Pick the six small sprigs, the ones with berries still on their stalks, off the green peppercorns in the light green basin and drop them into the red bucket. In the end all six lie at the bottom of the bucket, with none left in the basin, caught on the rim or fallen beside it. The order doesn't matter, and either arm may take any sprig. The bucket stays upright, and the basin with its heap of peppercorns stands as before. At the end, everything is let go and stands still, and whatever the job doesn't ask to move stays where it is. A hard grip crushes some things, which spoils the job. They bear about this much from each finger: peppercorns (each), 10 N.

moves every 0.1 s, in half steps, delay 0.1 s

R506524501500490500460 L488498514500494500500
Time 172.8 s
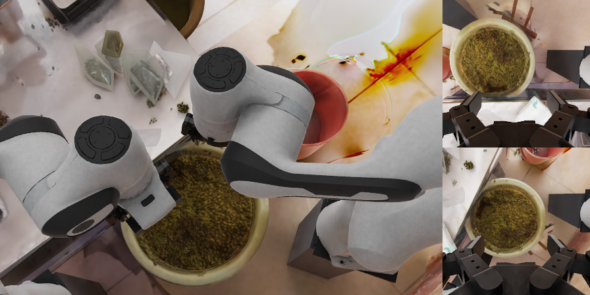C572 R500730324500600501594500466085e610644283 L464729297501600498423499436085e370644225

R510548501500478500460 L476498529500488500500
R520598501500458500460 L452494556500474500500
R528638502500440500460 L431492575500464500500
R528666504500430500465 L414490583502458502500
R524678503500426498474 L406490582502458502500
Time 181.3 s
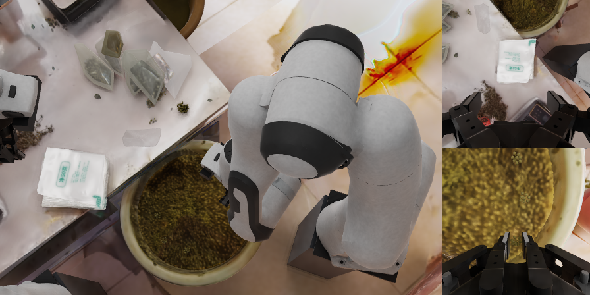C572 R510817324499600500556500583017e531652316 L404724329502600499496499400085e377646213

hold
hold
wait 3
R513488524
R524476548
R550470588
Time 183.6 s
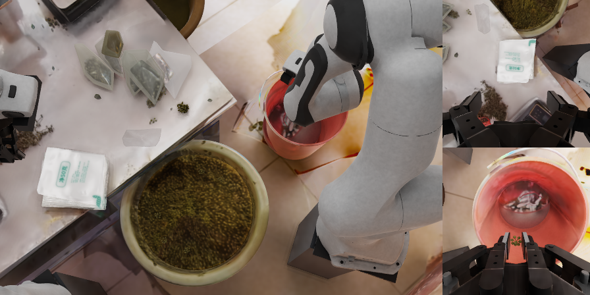C572 R562827392501600501558499582017e567663355 L404724329502600499496499400085e377646213

R513608536498494502500
R499586524501494504500
R496552518503494505500
R496526516503494505500
R496506514504496503500
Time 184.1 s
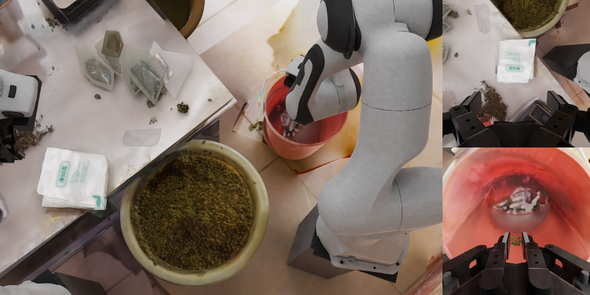C572 R566844396501600499557500582017e568679367 L404724329502600499496499400085e377646213

R496496514
R496492512
R497492510
R497494506
R499494504
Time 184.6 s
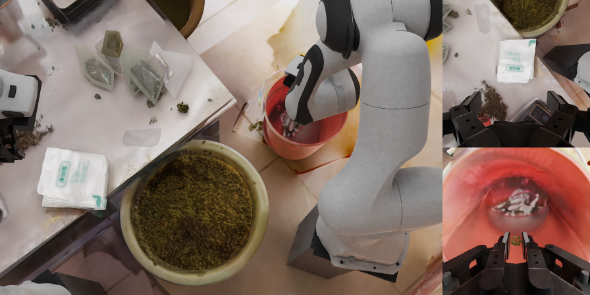C572 R565845397500600500557500582017e568680368 L404724329502600499496499400085e377646213

R500496502
R500496500
R500496500
R498496500
R498496500
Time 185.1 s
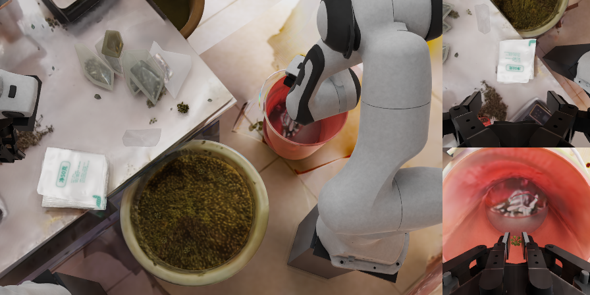C572 R566845397500600501556499583017e568680368 L404724329502600499496499400085e377646213

R498496500
hold
hold
hold
R501500496
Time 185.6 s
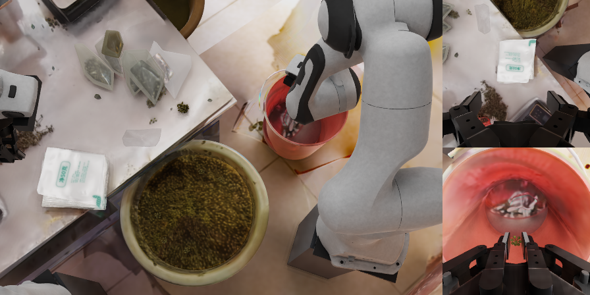C572 R565845398500600501556499583017e569680368 L404724329502600499496499400085e377646213

R501500496
R501500496
R501500496
R501500496
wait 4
R500494500498498500512
R500488500498498500512
R497460495498494500509
R493434491500492500500
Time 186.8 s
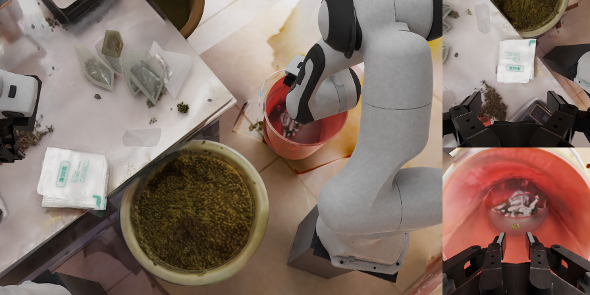C572 R565844397500600500556500583028e569678367 L404724329502600499496499400085e377646213

R472400468500486500500
R453374447500482500500
R429370417498478500500
R411376399498478498500
R397394383498476498500
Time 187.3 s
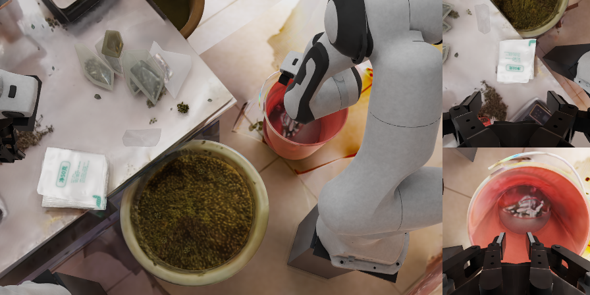C572 R558828391499600501547500588028e567664357 L404724329502600499496499400085e377646213

R390410376500478498500
R386430375500482498500
R386442377500484498500
R386454379500486498500
R383464383500486498500
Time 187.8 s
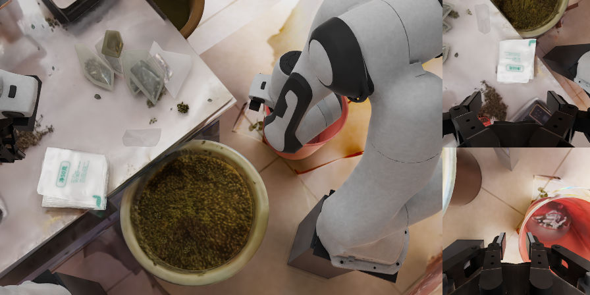C572 R536814369499600500530501595028e556650338 L404724329502600499496499400085e377646213

R381476383500486498500
R377486384500486498500
R377504386502486500500
R376520388502488500500
R396544409500492500500
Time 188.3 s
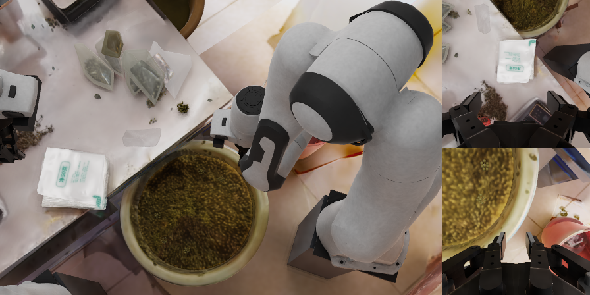C572 R514810346499600500515500599028e545647324 L404724329502600499496499400085e377646213

R410568433e390560495
R438580465
R459586488
R475570503502506500500
R483550508502506500500
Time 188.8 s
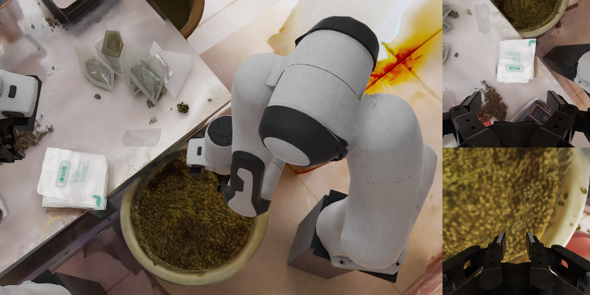C572 R502818334500600499510501600028e533652320 L404724329502600499496499400085e377646213

R484532510504508501500
R484520510504506503500
R484516510504506503500
R487514508504506503500
R489514505504506501500
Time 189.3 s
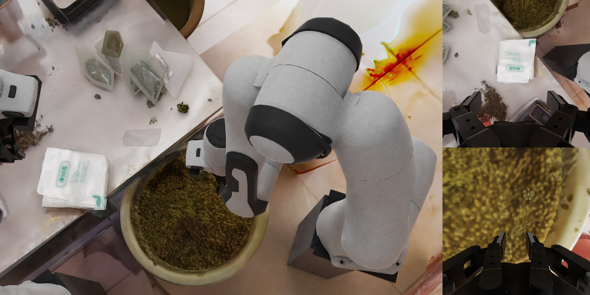C572 R501821334500600499510501599028e528656321 L404724329502600499496499400085e377646213

R492512501
R496508499
R498504500
hold
R501498504
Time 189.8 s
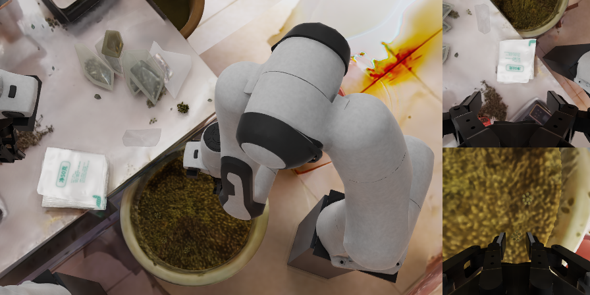C572 R500823334500600500512500599028e526658321 L404724329502600499496499400085e377646213

R502496502
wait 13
R502498498
hold
hold
hold
hold
hold
hold
R500506500
R498510500
R496514501
R496520501
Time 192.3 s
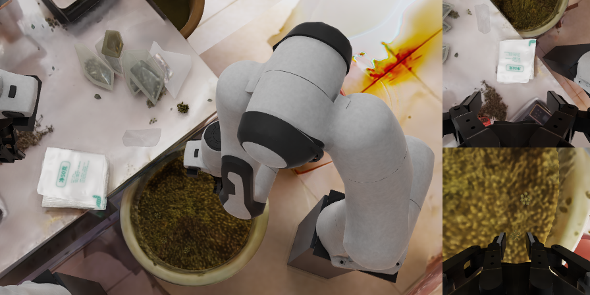C572 R500823335499600500513500599028e526658321 L404724329502600499496499400085e377646213

R496524501
R495528503
R494532503
R491534505
R491534505
R491536505
R491536505
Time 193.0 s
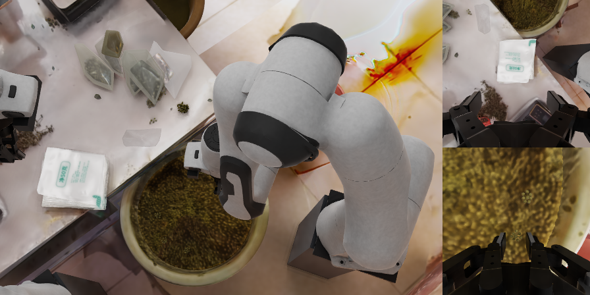C572 R500825334500600500513500599028e524659321 L404724329502600499496499400085e377646213

R489536505
R489536505
R489536505
R500500500500500500500
hold
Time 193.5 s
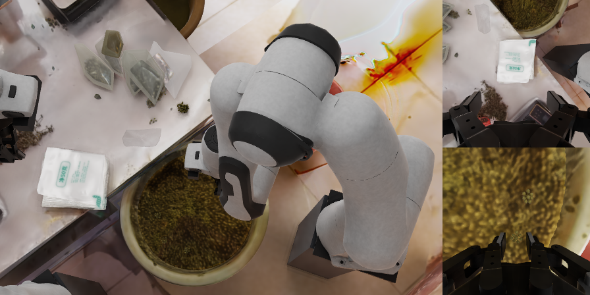C572 R500826334500600500513500599028e523661322 L404724329502600499496499400085e377646213

hold
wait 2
R500500500500500500489
R500500500500500500489
R500500500500500500491
hold
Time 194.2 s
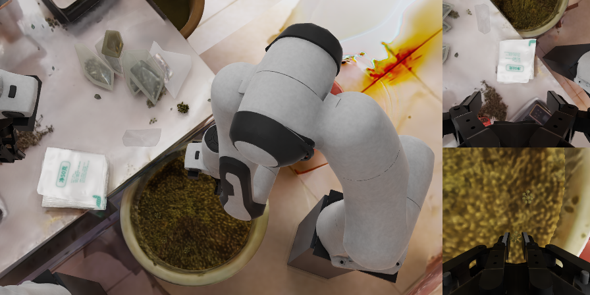C572 R500826334500600500513500599017e524660322 L404724329502600499496499400085e377646213

R502490500
R502476500
R500454500
R500434500
R500442500
R502458500
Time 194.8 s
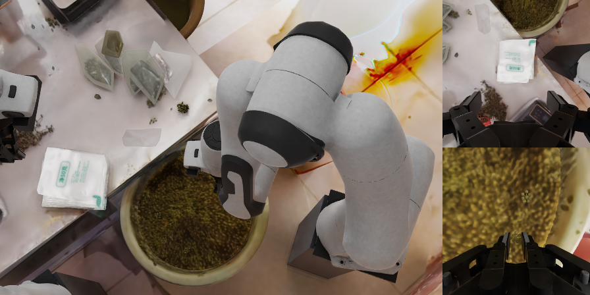C572 R500822334501600500513500599017e527657321 L404724329502600499496499400085e377646213

R504476499
R505490497
R503496496
hold
hold
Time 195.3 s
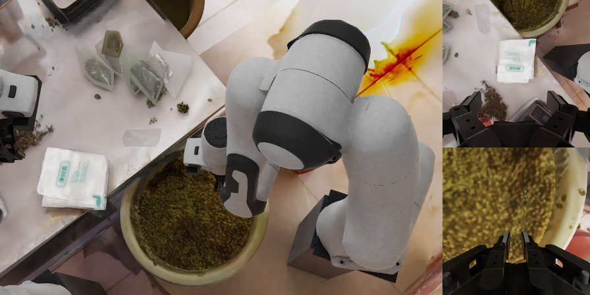C572 R500818334500600500513500599017e531653319 L404724329502600499496499400085e377646213

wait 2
R522486519
R541474538
R579470572
R605470599
R625478616
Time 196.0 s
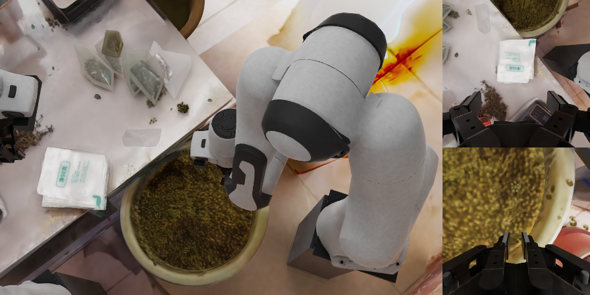C572 R506815340500600500512500599017e537651322 L404724329502600499496499400085e377646213

R633488621
R631500619
R627510617
R622524614
R617536617
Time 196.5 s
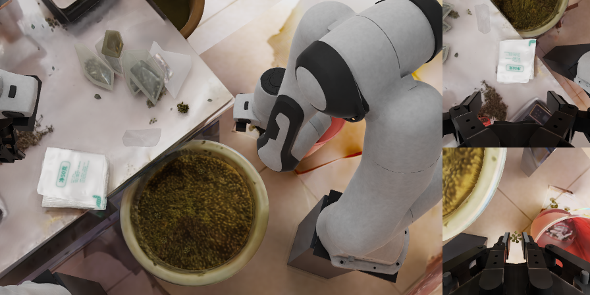C572 R532813362500600500513500599017e552649334 L404724329502600499496499400085e377646213

R611560618
R609580618
R600612609
R589636601e539630643
R562648577
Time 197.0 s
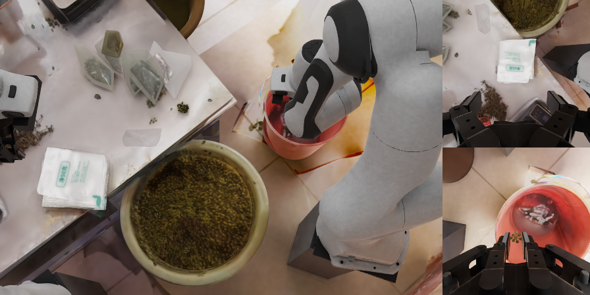C572 R554820383500600500513500599017e565656348 L404724329502600499496499400085e377646213

R540654560
R515638538
R497618524
R490582517
R490552515504504503500
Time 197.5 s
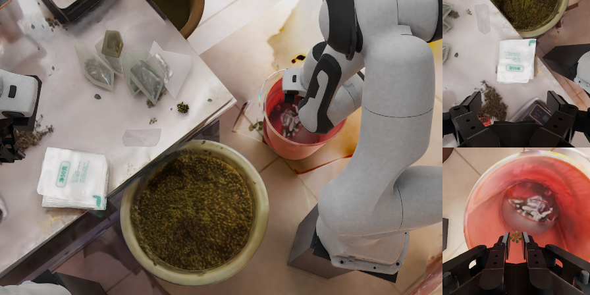C572 R562839390500600498511502599017e568674364 L404724329502600499496499400085e377646213

R492532515506504503500
R494520515506504501500
R494518511504504501500
R495518509
R495518507
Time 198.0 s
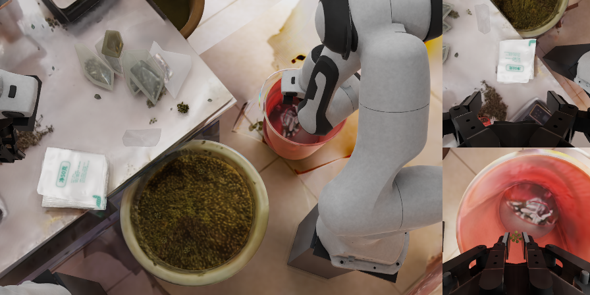C572 R562843391499600499511501599017e567678367 L404724329502600499496499400085e377646213

R497516504
R500510502
R500504502
hold
R500496502
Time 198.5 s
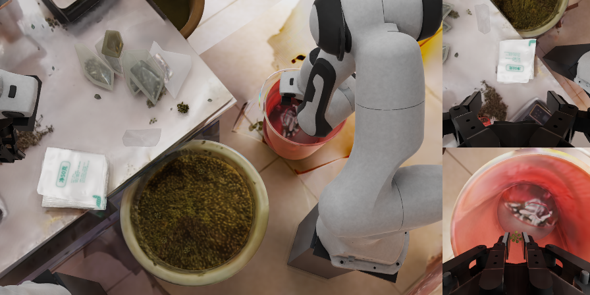C572 R561845392499600500513500599017e565681368 L404724329502600499496499400085e377646213

R500496500
R500496498
R500496498
R500496498
R500496498
R500496498
R500496498
R500496498
R500496498
R500496498
R500496498
R500496498
R500496498
R500496498
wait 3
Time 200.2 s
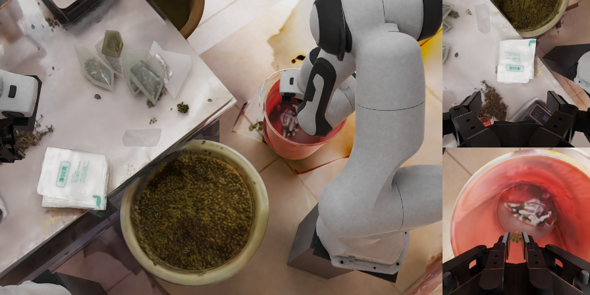C572 R561845392499600500513500599017e565680368 L404724329502600499496499400085e377646213

hold
hold
R502496500500502500512
R502490500500502500512
R497462495500506500509
R493436491500512500500
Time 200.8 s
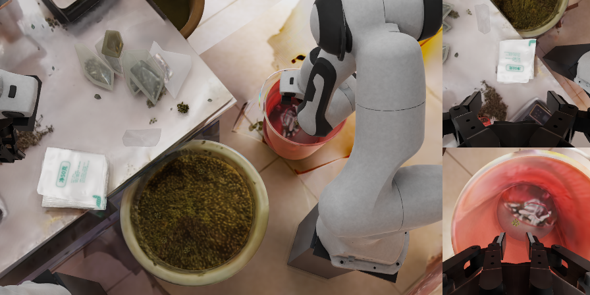C572 R561844392499600500513500599029e565678366 L404724329502600499496499400085e377646213

R470400470500520500500
R446372450498524500500
R417370426498528500500
R400374407498530498500
R383394395498530498500
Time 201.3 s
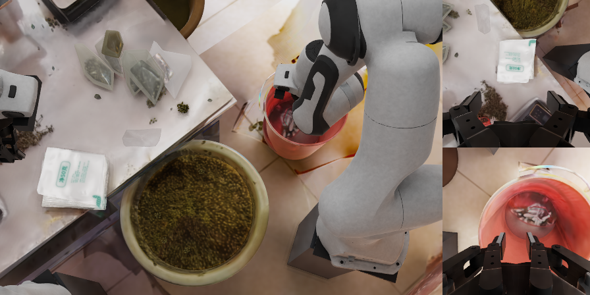C572 R553828386498600501525500597029e565664356 L404724329502600499496499400085e377646213

R374412388498532498500
R370430389498532498500
R371444393498532498500
R369456399500532498500
R366466405500532498500
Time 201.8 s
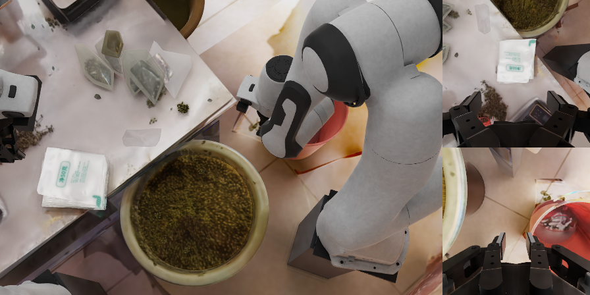C572 R528814367498600500542500591029e554650336 L404724329502600499496499400085e377646213

R362478406500532498500
R357488408498532498500
R354508415498532498500
R351524421498532498500
R371550440500526498500
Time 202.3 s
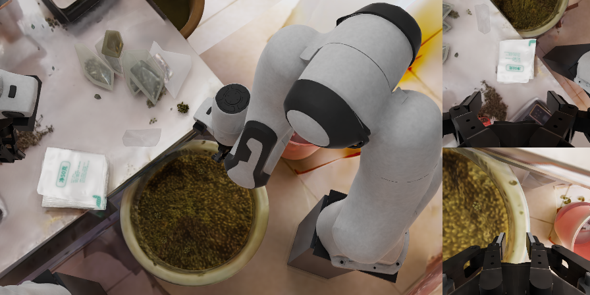C572 R502809348499600501558500582029e542648323 L404724329502600499496499400085e377646213

R391574453498520498500
R431586476499514496500e402574523
R458590496499510496500
R478572511500508498500
R484550514
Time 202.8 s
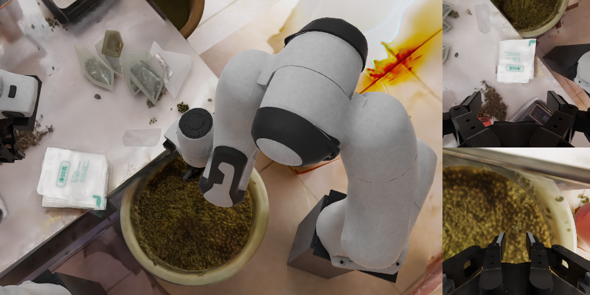C572 R488817339500600500565500576029e530654320 L404724329502600499496499400085e377646213

R484532510
R483520506
R483516504
R485516504
R488516502
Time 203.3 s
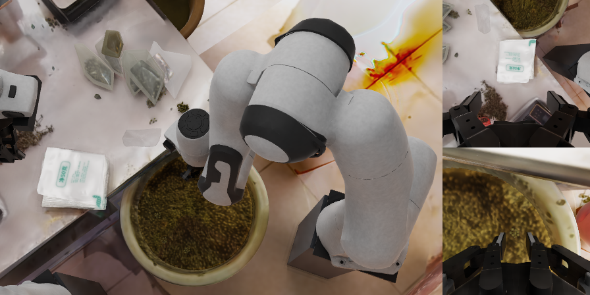C572 R487821340500600500566500575029e527658323 L404724329502600499496499400085e377646213

R492514501
R496510501
R498504502
hold
R502496500
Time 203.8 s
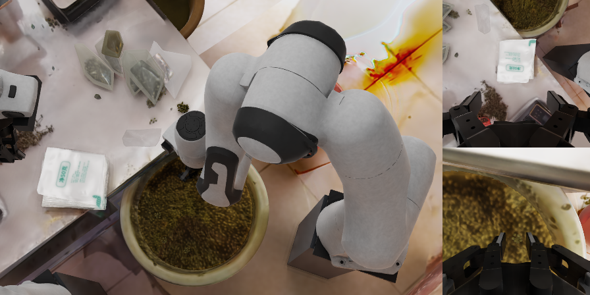C572 R485823340500600501566500575029e525660323 L404724329502600499496499400085e377646213

R502496500
R502496498
R502496498
R502496498
R502496498
R502496498
R502496498
R502496498
R502496498
R502496498
R502496498
R502496498
R502496500
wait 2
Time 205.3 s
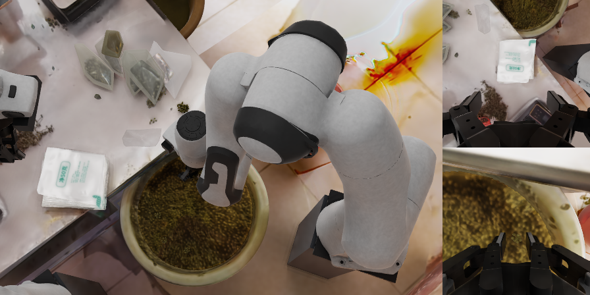C572 R486823340500600501566500575029e525660323 L404724329502600499496499400085e377646213

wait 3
R500506500
R500510500
R498514500
R498518500
R498524500
R498528500
R498530500
R496532501
R494534503
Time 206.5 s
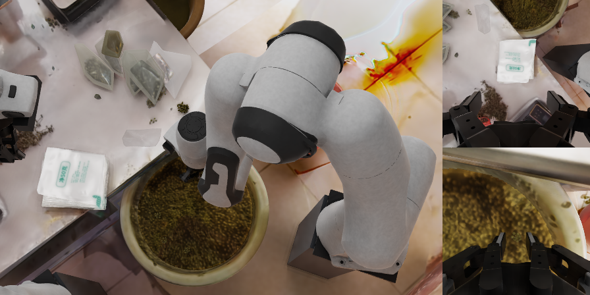C572 R486824340500600500566500575029e524660323 L404724329502600499496499400085e377646213

R491534505
R491534505
R489534505
R489534505
R500500500
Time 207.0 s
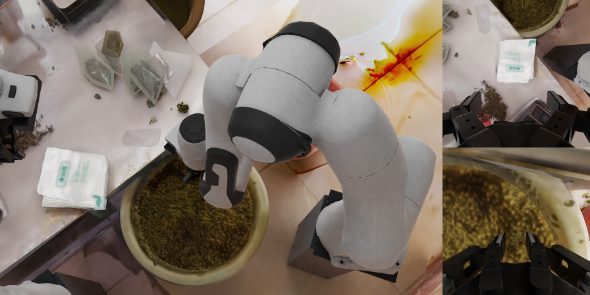C572 R487826339500600500567500575029e523662324 L404724329502600499496499400085e377646213

hold
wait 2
R500500500500500500488
R500500500500500500488
R500500500500500500491
hold
